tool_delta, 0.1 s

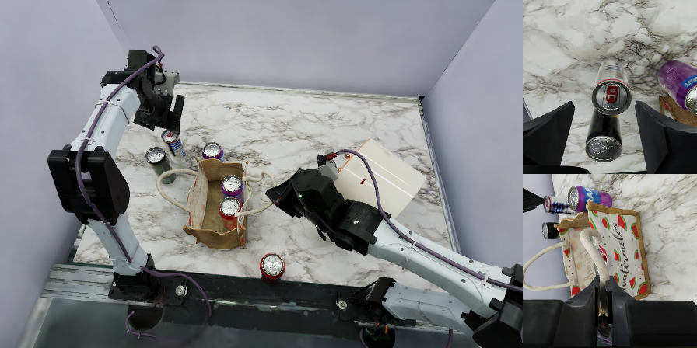R 40 649 306, -41 55 73, 67 72 -17, 9. L -273 692 537, 9 91 42, 98 0 -20, 73. Camera 855, 1 88 48, 100 -2 0

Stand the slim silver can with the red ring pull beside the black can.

R496489503490503492497 L507501467499495500518
